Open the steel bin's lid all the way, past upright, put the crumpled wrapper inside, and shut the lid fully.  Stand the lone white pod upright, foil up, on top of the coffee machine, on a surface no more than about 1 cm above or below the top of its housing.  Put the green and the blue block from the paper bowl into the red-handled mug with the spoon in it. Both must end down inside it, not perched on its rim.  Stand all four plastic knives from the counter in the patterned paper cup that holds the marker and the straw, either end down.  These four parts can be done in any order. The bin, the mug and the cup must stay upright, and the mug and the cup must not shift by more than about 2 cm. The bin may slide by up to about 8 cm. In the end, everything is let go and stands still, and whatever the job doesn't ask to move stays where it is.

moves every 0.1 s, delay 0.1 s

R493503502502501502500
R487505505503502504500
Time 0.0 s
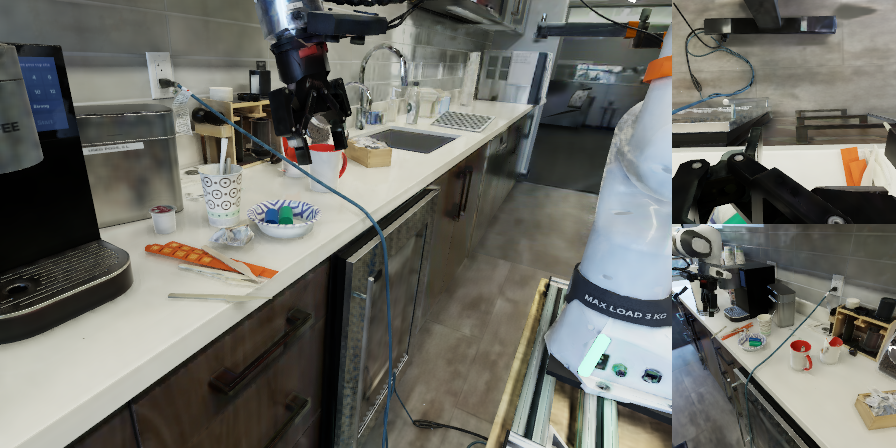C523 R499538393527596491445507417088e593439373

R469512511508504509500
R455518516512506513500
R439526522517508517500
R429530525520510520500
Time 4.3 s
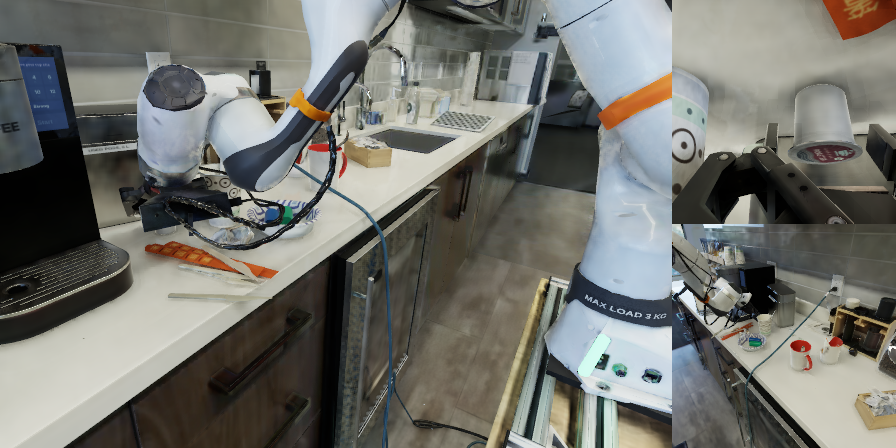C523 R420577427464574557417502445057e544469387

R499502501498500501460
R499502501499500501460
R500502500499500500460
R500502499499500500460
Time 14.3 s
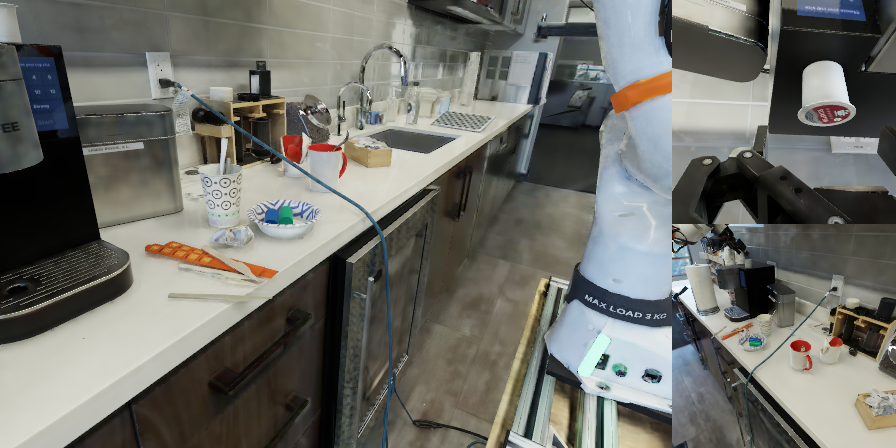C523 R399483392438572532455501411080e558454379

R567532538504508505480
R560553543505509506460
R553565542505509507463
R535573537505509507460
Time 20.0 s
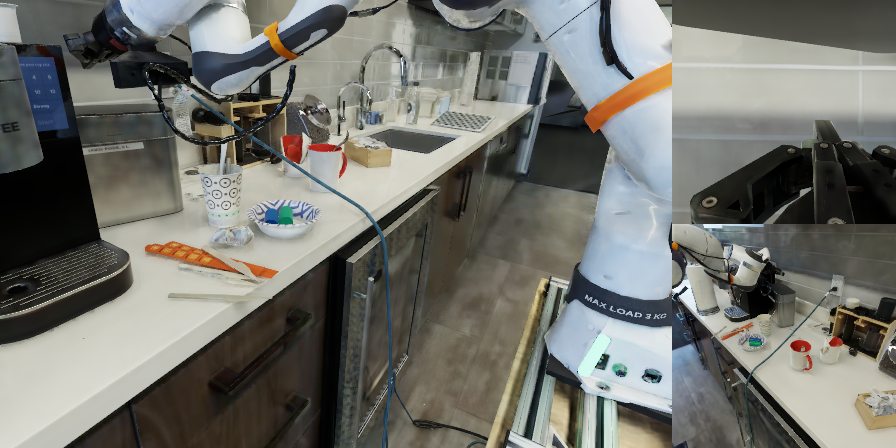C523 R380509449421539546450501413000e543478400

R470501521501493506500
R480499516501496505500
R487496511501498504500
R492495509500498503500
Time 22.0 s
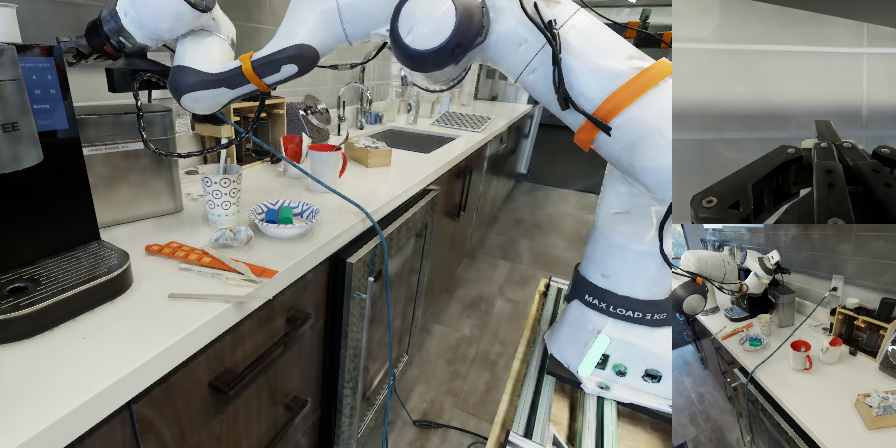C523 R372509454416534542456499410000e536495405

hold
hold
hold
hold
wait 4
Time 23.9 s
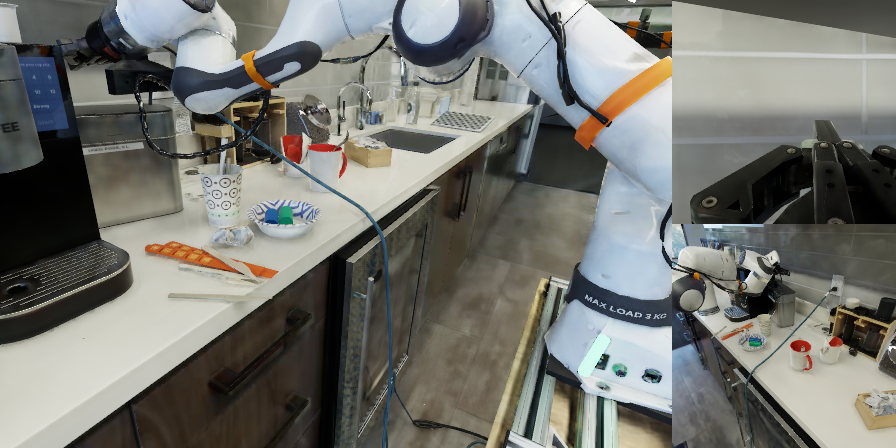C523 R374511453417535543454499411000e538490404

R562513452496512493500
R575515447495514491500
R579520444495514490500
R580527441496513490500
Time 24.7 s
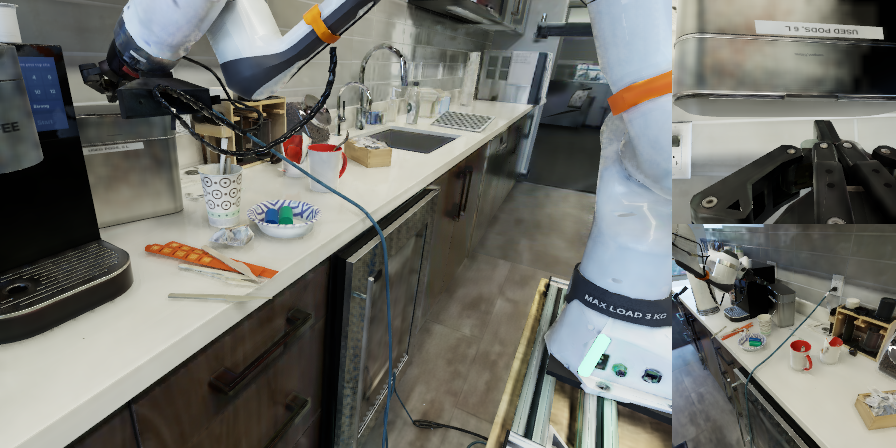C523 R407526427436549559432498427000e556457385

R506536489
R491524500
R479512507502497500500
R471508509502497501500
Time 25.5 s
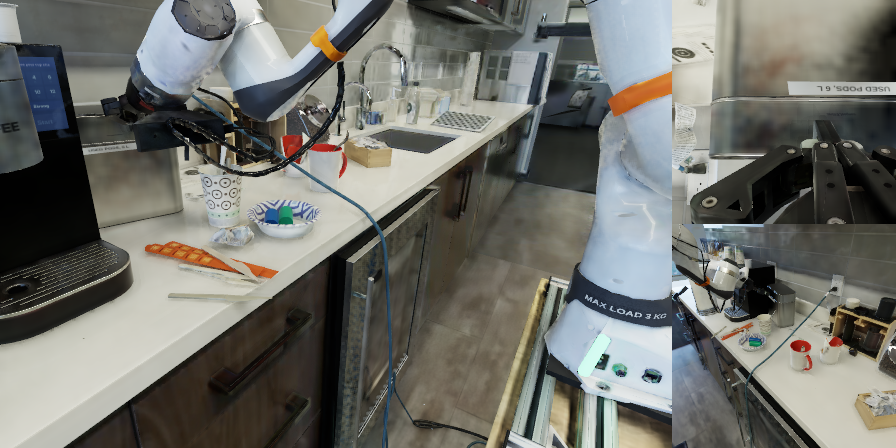C523 R408534433440550562428499431000e554459385

R470505496501493499500
R473505494500493499500
R475505491500493499500
R477505489500493499500
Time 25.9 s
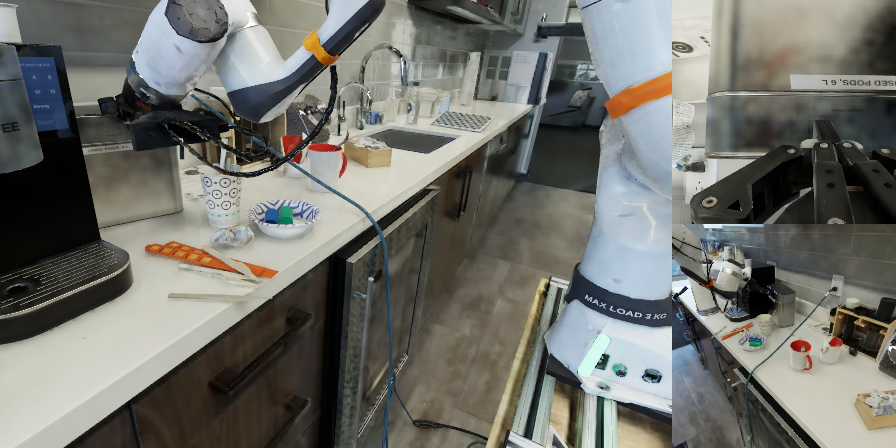C523 R406534435440550563428500431000e552460386

R478505488500493499500
R479506488499493499500
R480506488499493499500
R482505490499495500500
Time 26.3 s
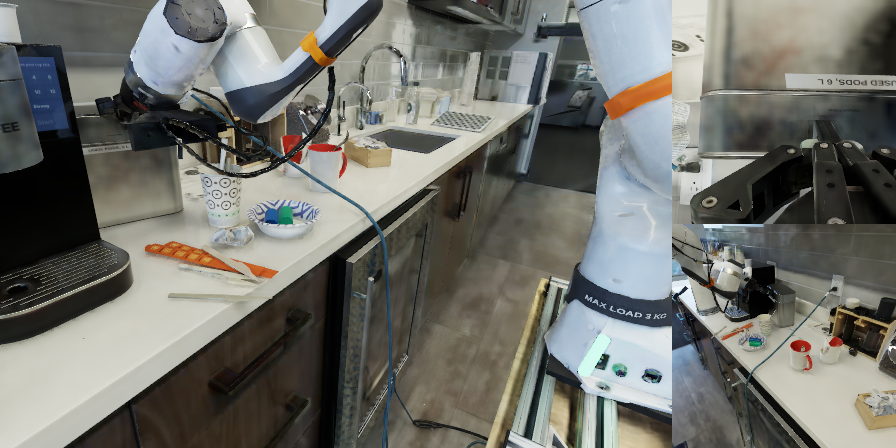C523 R404535434438550561430500429000e551462387

R486502494500497500500
R491499497
R495497499
R499496500
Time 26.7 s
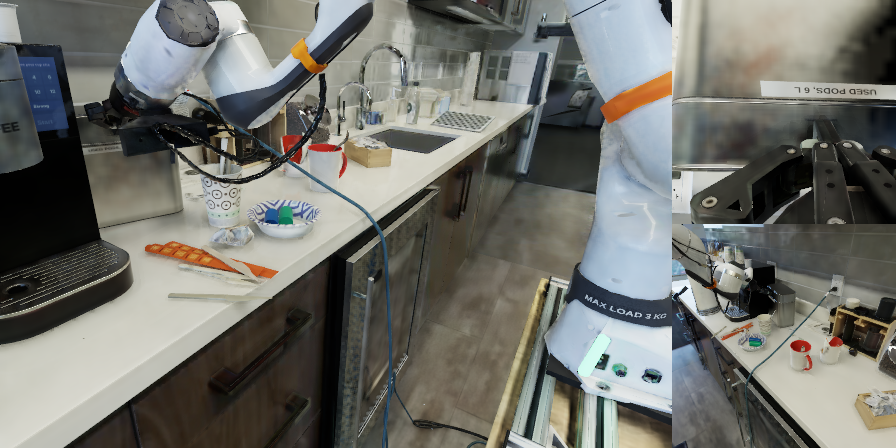C523 R400536432437550559432500427000e549464387

R502497500
R503498501
R503498501
R503498501
R503498501
R503498501
R503498501
R503498501
R503498501
R502498502
R501498503
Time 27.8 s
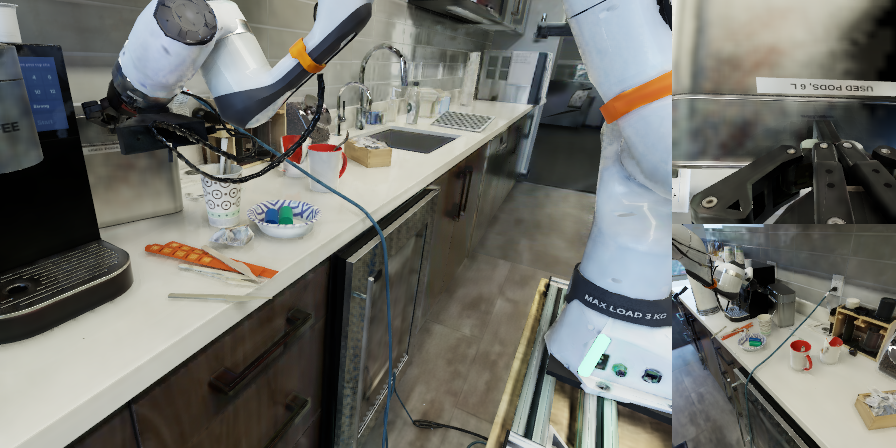C523 R400536432437550559432500427000e549464388

R500498504
R498497505
R497495505
R496493505
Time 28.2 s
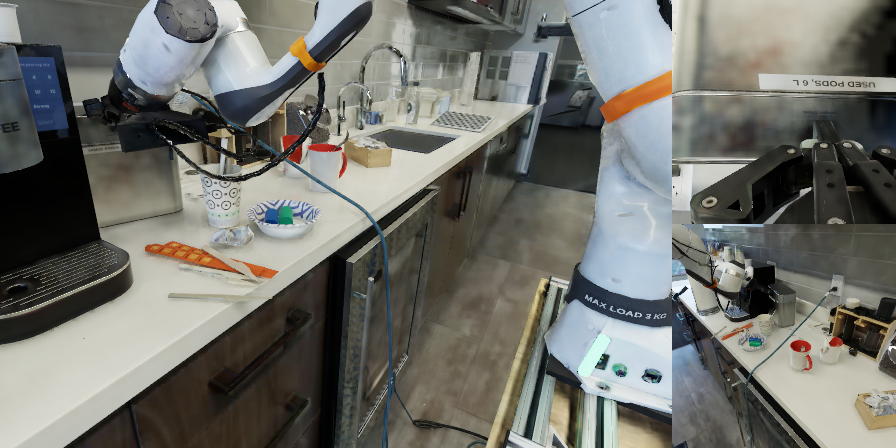C523 R400535433437550559432500427000e549464388

R495490504
R494489504
R493487504
R492485505
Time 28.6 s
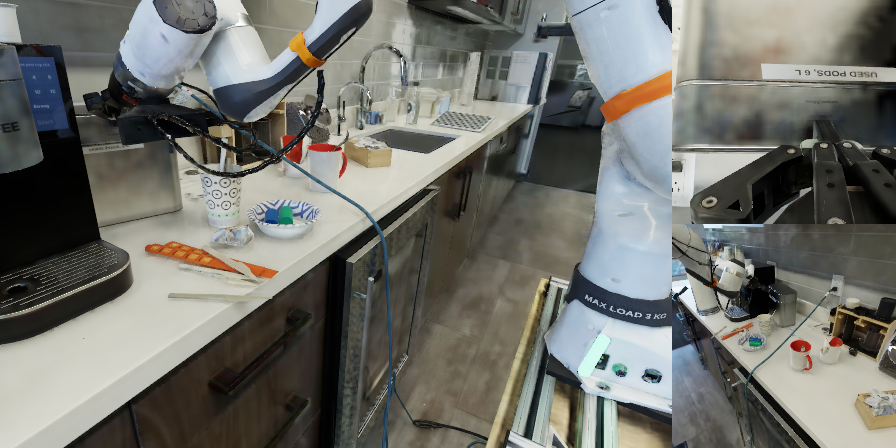C523 R400532435437551559432500427000e549464388

R490483506
R489482508
R489486506
R490490504
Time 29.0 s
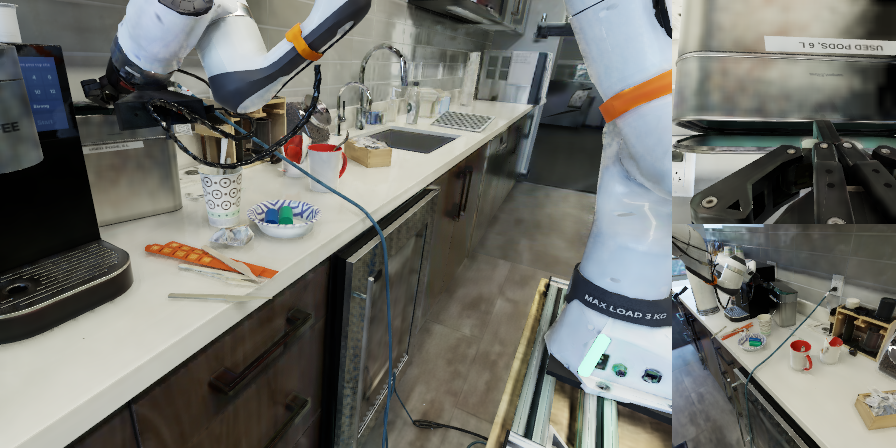C523 R399527438437550559432500427000e550464389

R491496500
R492501498
R493504497
R493505497
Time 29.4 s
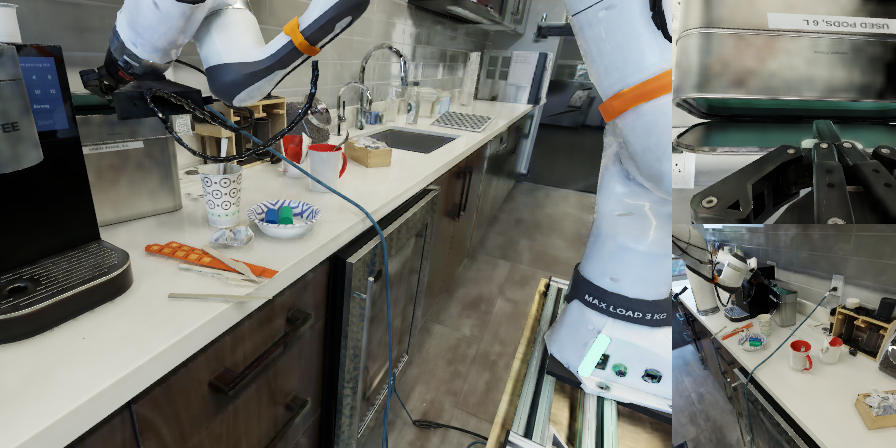C523 R398524438437550559432500427000e550464389

R493505497
R493505497
R494504498
R495504499
R496503500
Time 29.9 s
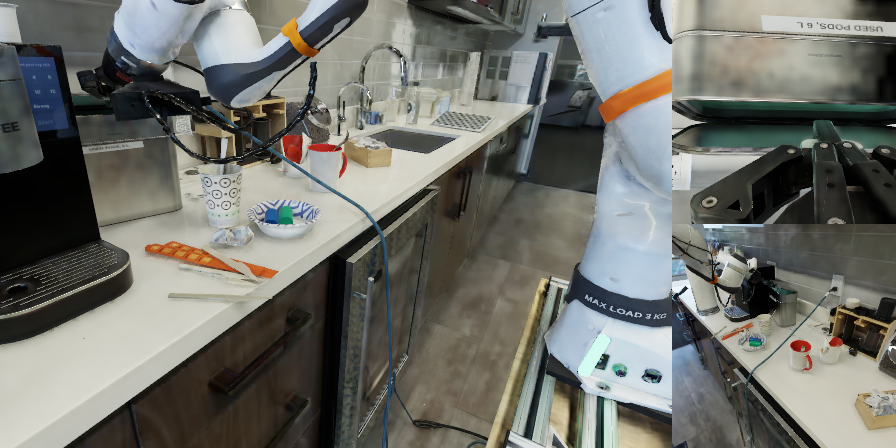C523 R397525438437550559432500427000e549464389

R498501501
hold
hold
R501499501
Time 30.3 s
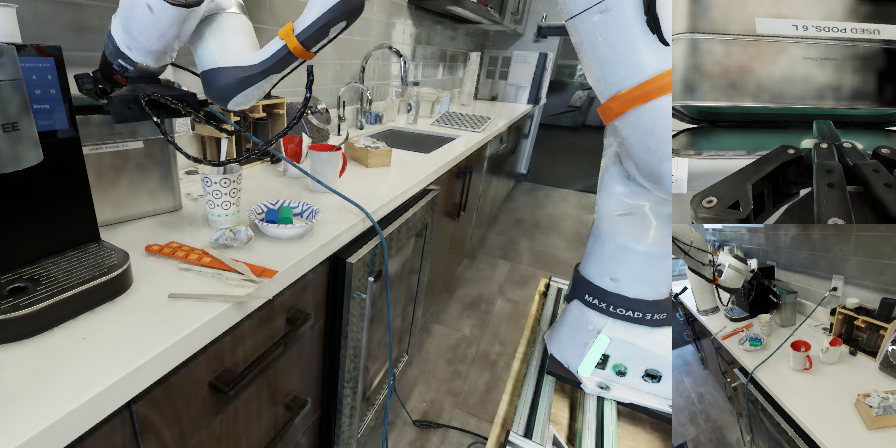C523 R396526438436550559432500426000e548465390

hold
hold
hold
hold
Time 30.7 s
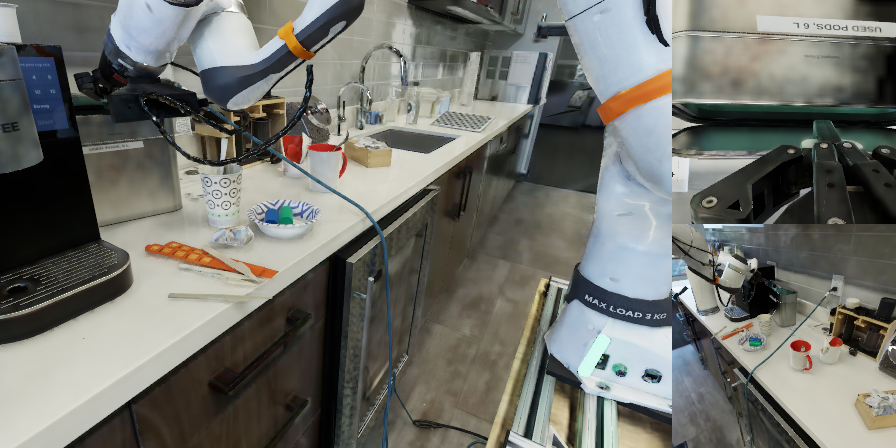C523 R396526438437550559432500427000e548465390

R499495502500499501500
R496491504500498501500
R489480509502495502500
R482472513502492503500
R473467517503488506500
R466467521504486507500
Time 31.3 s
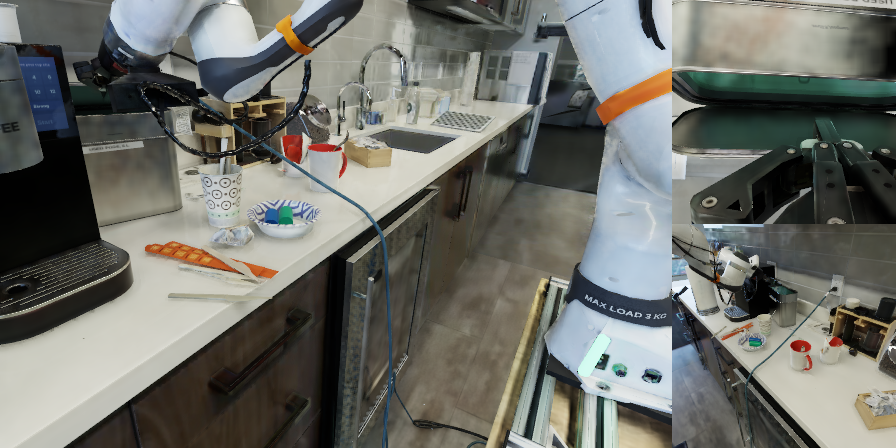C523 R394520441435548558434501425000e548466391

R459473524504485508500
R453480525504485509500
R450488525504485509500
R448493524504485509500
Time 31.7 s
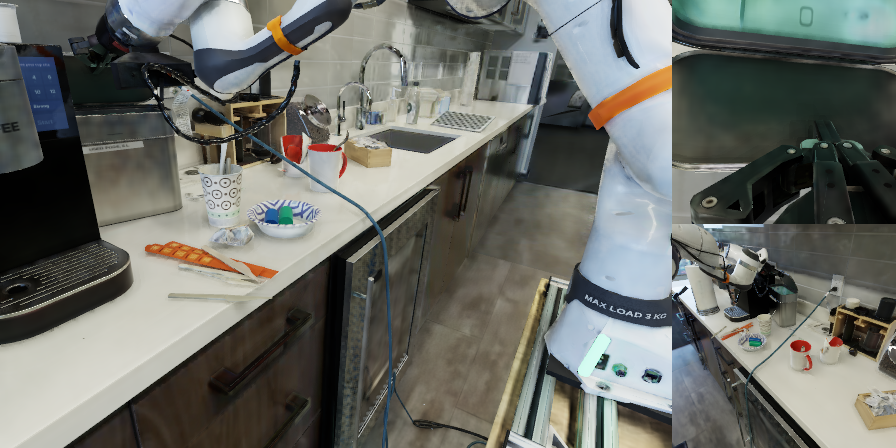C523 R384510450425542551444501417000e544475398

R455497519503487508500
R462498514502490507500
R474498507502493506500
R482496500502495506500
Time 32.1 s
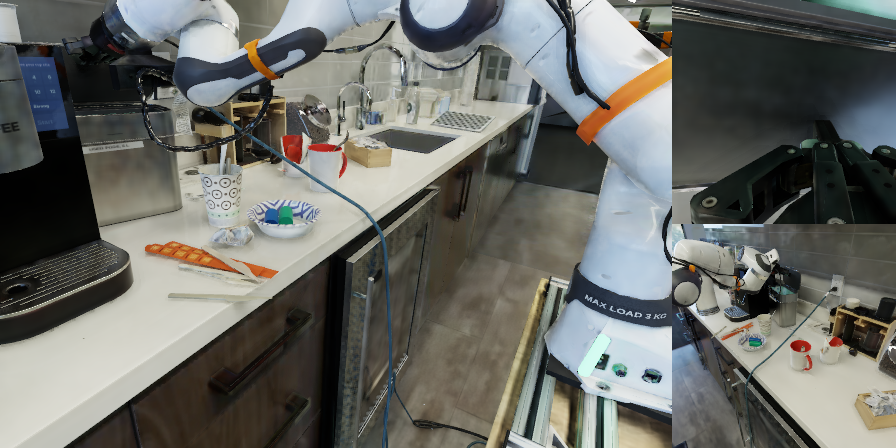C523 R375511456419539545452501412000e538489404

R487495495501496505500
R491494492501497504500
R492494490501497503500
R494496490501497503500
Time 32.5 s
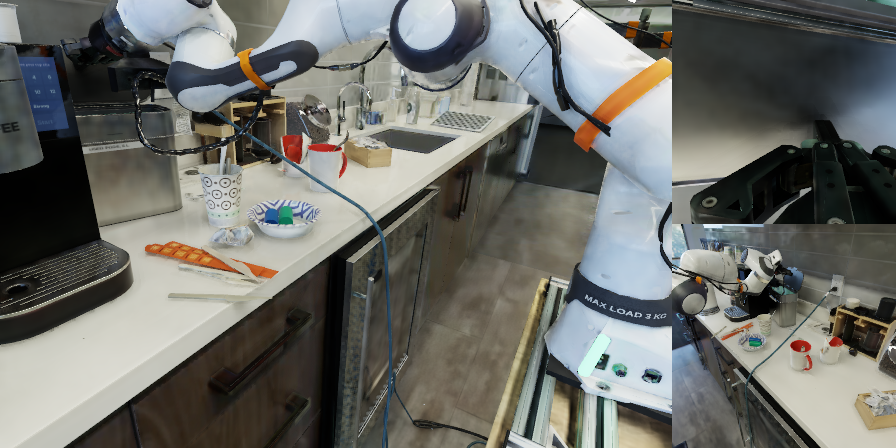C523 R373510457418536544453500412000e536495405

R494498491501497502500
R496500493
R498501496
hold
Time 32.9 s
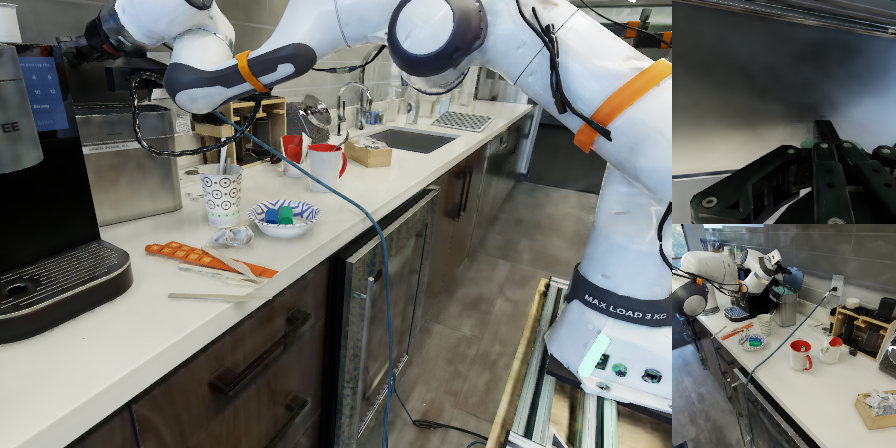C523 R372510455416535542455500411000e535496405

hold
hold
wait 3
R507499499
R513498496
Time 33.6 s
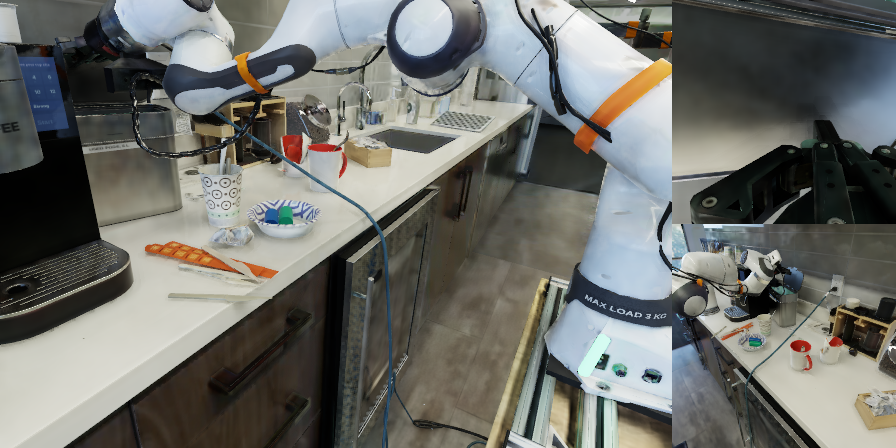C523 R372510455416534542456500410000e536495405

R529499489499500498500
R545499484499500496500
R564504478498499490500
R578509475498498485500
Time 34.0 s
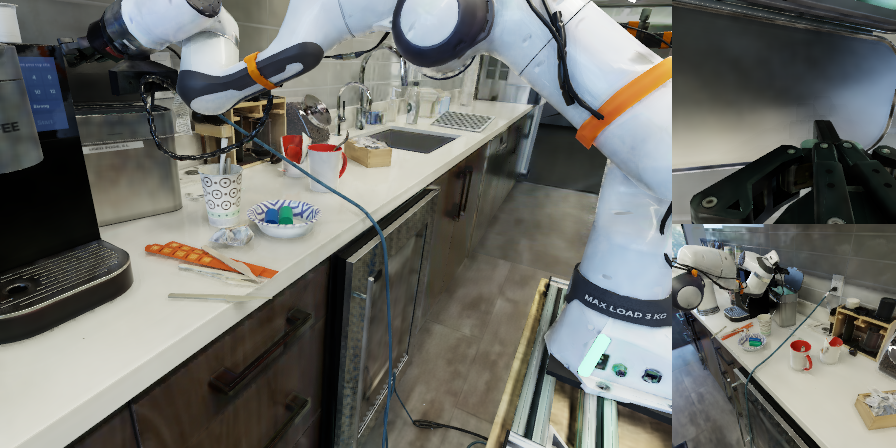C523 R376509451414533540458502409000e540487404

R584518472497495478500
R573521474497496480500
R574529468498492474500
R576535461499490469500
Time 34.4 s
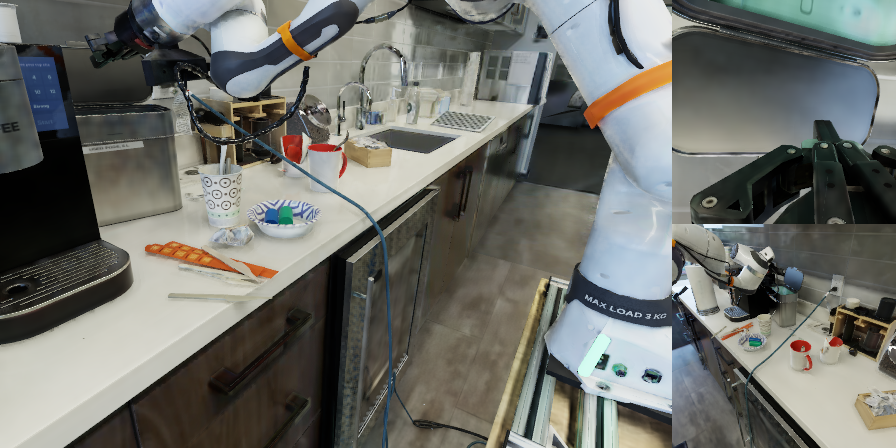C523 R391510448418545536463505407000e551469403

R581538454500487464500
R587536449501485461519
R590534447502483461519
R591534448503483461525
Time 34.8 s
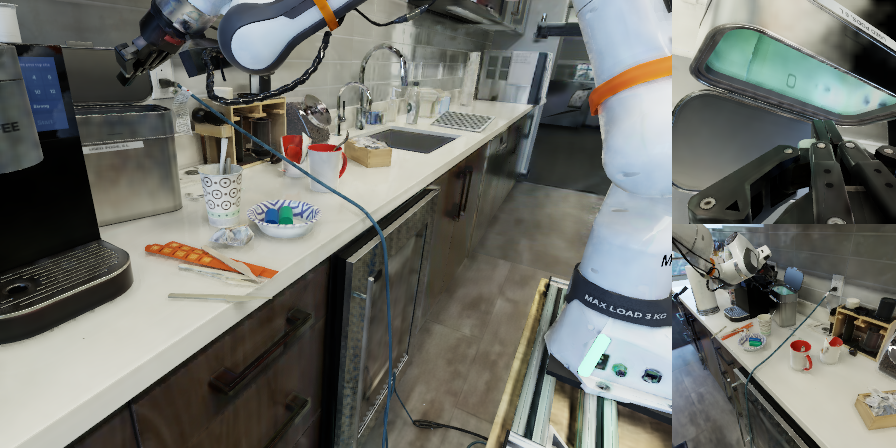C523 R408518439432569524478512403012e564458403

R591534451504483461516
R588537454504484461516
R585538456504484462510
R579542459503484463526
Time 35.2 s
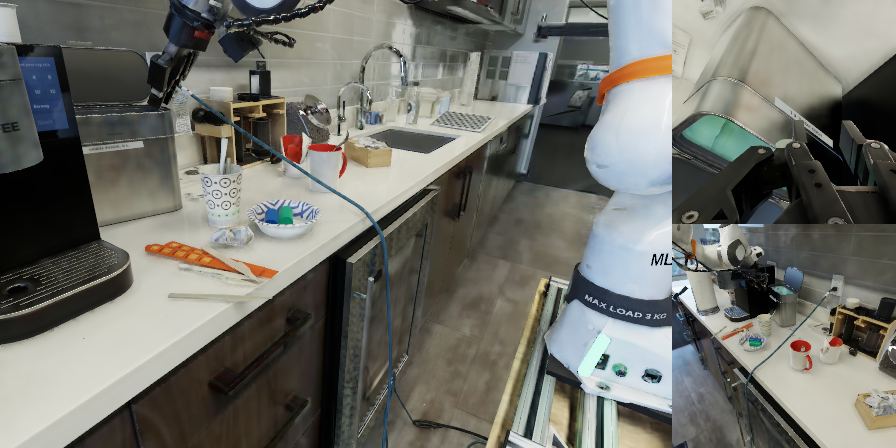C523 R426525428453587516497516401034e572451399

R574545461503484463519
R564552465503484463526
R555557468502484464517
R538563473502484464508
